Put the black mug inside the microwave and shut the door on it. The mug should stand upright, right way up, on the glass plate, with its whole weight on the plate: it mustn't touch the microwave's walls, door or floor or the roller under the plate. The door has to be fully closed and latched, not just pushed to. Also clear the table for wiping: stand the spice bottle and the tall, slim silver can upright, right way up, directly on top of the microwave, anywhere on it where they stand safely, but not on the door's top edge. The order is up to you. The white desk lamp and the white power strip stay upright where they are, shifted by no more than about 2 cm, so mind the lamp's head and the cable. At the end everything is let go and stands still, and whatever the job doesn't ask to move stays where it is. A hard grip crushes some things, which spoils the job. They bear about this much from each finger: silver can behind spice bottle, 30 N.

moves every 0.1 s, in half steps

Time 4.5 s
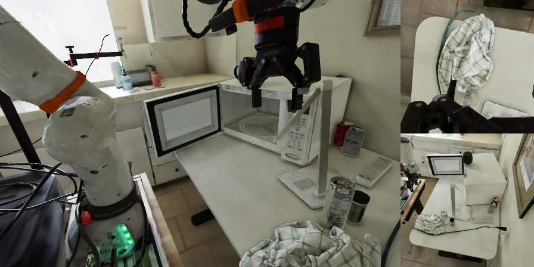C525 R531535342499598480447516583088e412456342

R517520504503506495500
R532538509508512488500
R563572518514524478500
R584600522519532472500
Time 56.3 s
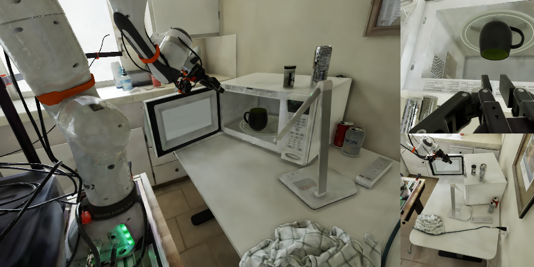C525 R519551469573564525459511591019e434452360

R385410474503490536500
R365420501502486537500
R351426518499484538500
R346444547494482530493
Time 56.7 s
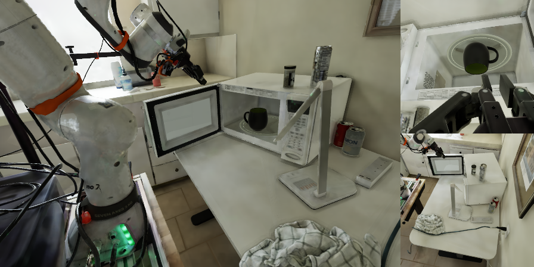C525 R496539467555579527453502588018e423453344

R348462569492478523493
R359480596491478518490
R367494616489478517495
R373502629489480517493
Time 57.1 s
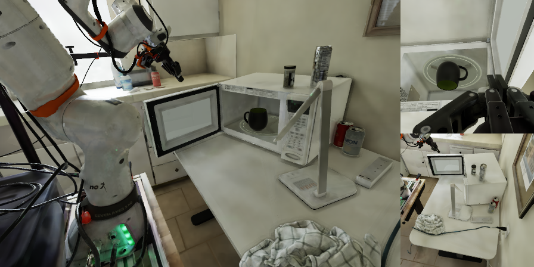C525 R472536475544585529443501582006e424453342

R374510639489480517500
R386518635489482517494
R397524629489482517500
R427546605493488514500
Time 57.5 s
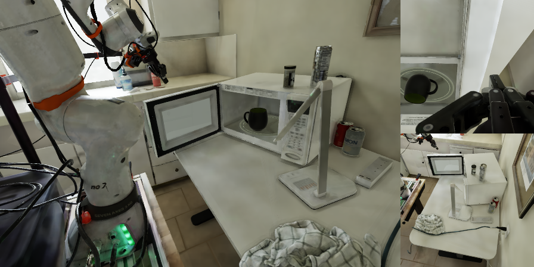C525 R454540489535589528435501576000e428452354

R453562584496494509500
R479580560498498506500
R494586549
R502580544506502502499
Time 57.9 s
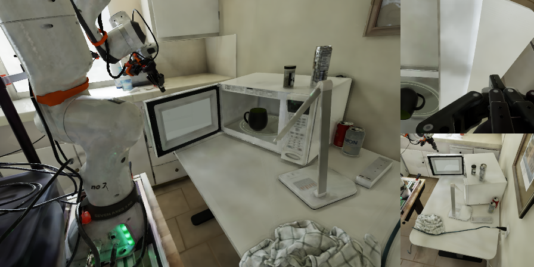C525 R449552493532592525433503574000e432453364

R503574538509502501499
R506546535509502501499
R508522534509504501499
R508502534510504499499
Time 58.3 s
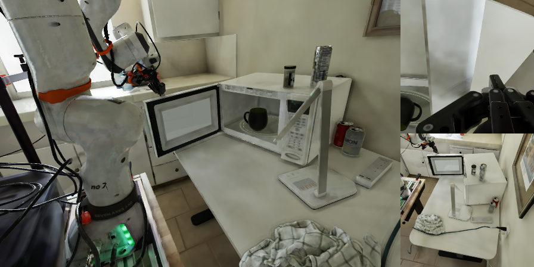C525 R449561493531592524433503574000e434454368

R508492534510504499499
R508492534510502499499
R508492534510502499499
R506494531509502501499
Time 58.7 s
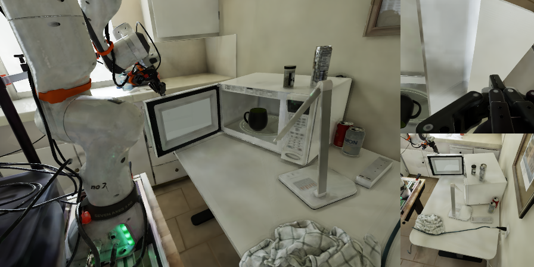C525 R450560495532591526433502575000e434454369

R503498524
R501500517
R499502509
R499500504
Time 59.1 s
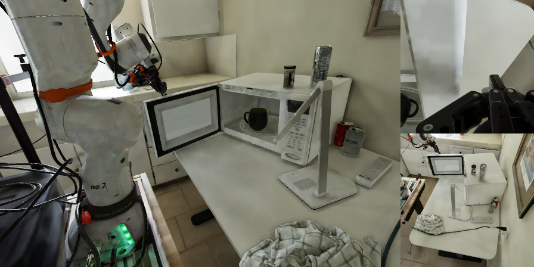C525 R450560497531591528434500575000e435454370

hold
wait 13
R512500479
R522500460
R532500442
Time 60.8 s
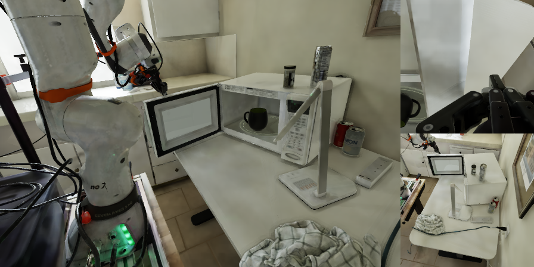C525 R452560496532591527435500576000e434454369

R538500429
R540498421
R543498418
R554500401
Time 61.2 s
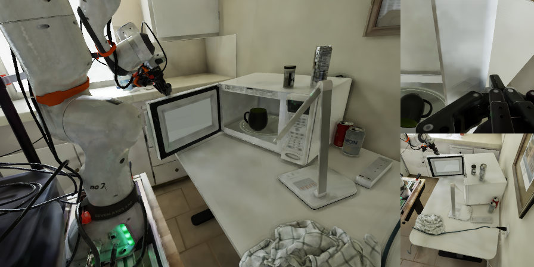C525 R458560486532591527435501576000e432453361

R563500388
R575500380
R585500376
R593500382
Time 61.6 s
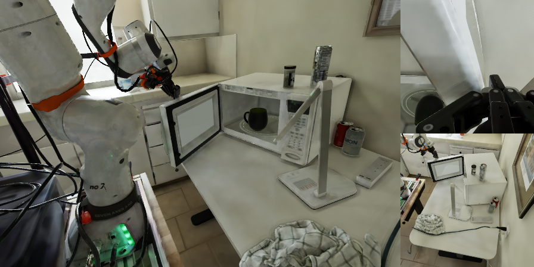C525 R470561471532591527435501576000e429452350

R596500388
R601502402
R605502411
R612504426
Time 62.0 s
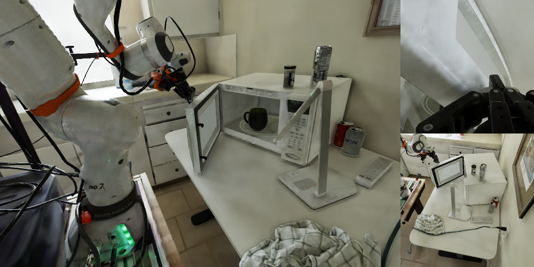C525 R487561456533591527435501576000e427453341

R616504433
R622504447
R627506457
R631508472
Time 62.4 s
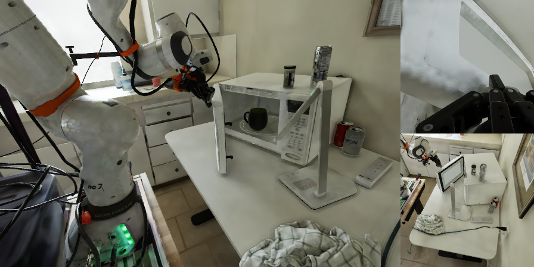C525 R506560447533590527435500576000e430453339

R637510486
R645512503
R651514514
R655516527
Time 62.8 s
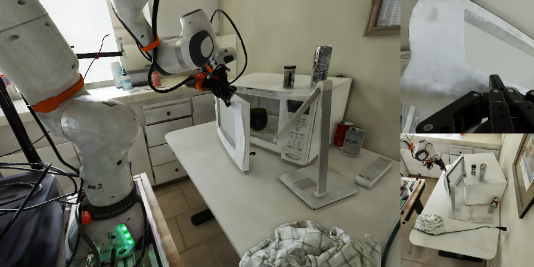C525 R525560443532590528435499576000e437453344

R656516539
R642518547
R630516550
R613516551
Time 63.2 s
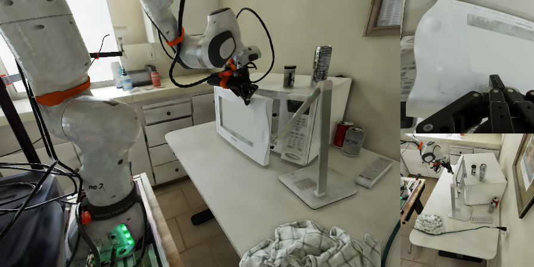C525 R544561446531591529435498576000e446453356

R602514549
R583512545
R569510541
R500500500500500500499
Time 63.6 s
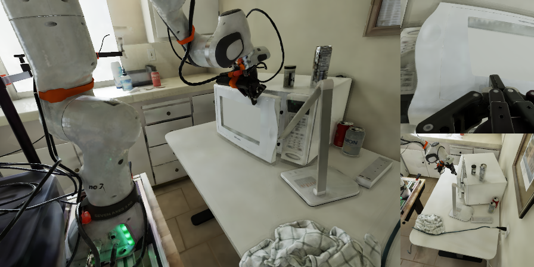C525 R550562448530591528435498576000e449454362

hold
R492500494
R491500496
R491500496
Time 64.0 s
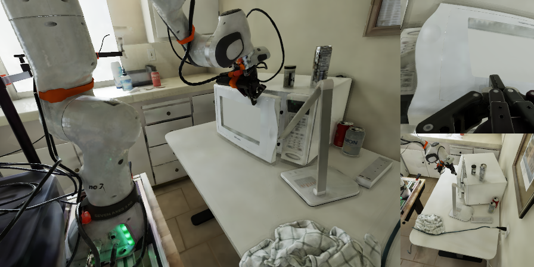C525 R549562448530591528434499575000e449454362

R492500497
R494498498
R496500499
hold
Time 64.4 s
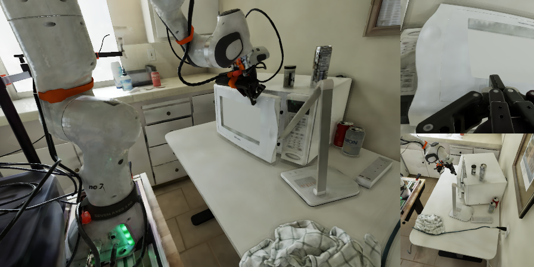C525 R549562447530591528435499576000e449454361

hold
hold
hold
hold
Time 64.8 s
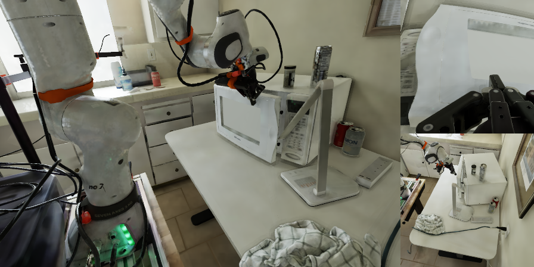C525 R549562447531591528435498576000e449454361

hold
R497500476
R493500450
R497506414
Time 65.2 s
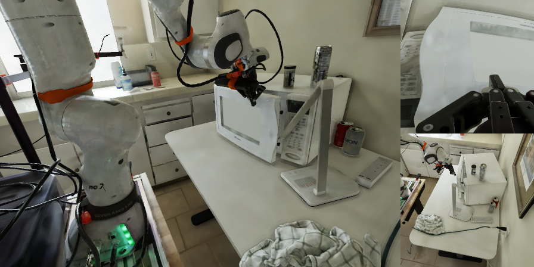C525 R548562445531591528435498576000e449454360

R504510390
R522518377500500500499
R539526377499502497499
R553532384
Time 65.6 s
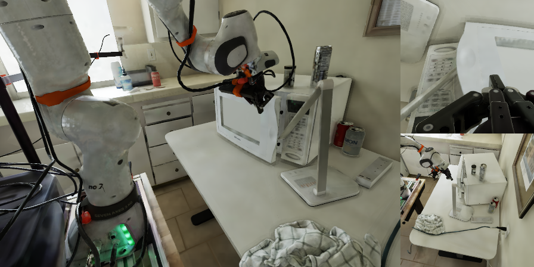C525 R552565427531591527438498578000e447453353

R560538391499502497499
R566540397499502497499
R572544399498502496499
R567542417
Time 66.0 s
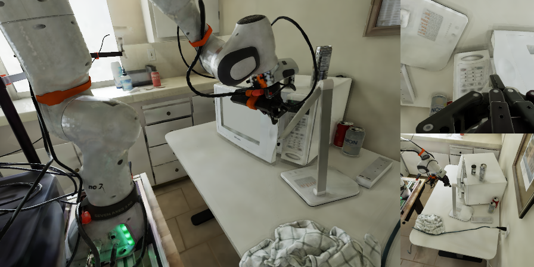C525 R560570410532591527440497580000e449453352

R562538433496500495499
R548524464496498495499
R538512487496498495499
R528504502495496497499
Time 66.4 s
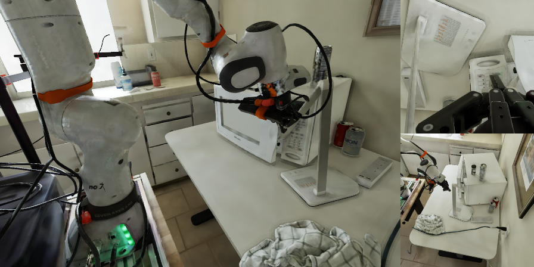C525 R564574403533590527441498581000e452454354

R523502506495496497499
R521502504
R521502502
R519502501
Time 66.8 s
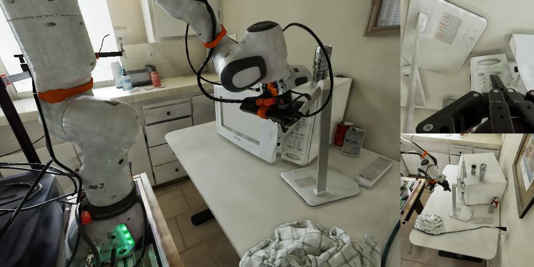C525 R565574404534590526440499580000e452454355

R513502502
R506502502
hold
hold
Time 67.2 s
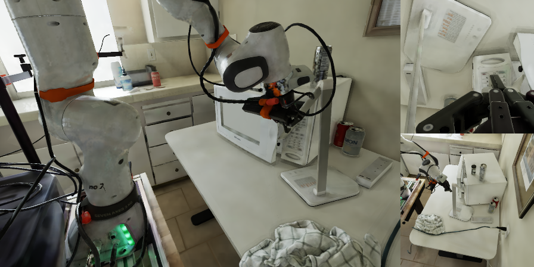C525 R567575403534591525440501580000e453455358

R496498502
R496498502
R497498501
hold
hold
